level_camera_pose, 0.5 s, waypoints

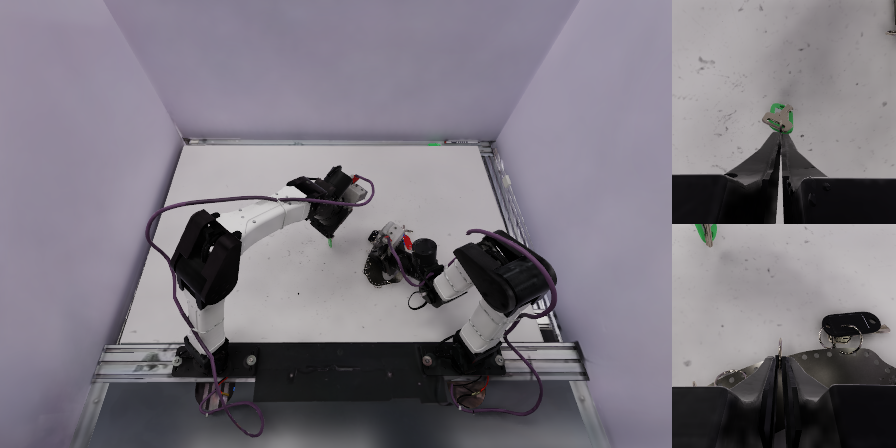R 112 831 400, -72 35 60, 64 0 77, 2. L -13 766 433, 27 92 28, 73 -1 -68, 4. Camera 854, 0 86 52, 100 0 0
R528708350428535560564500577002 L497691358527592528573499432004

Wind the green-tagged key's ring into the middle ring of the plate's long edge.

R528708350429536561565500576000 L494692358495600494576500435000
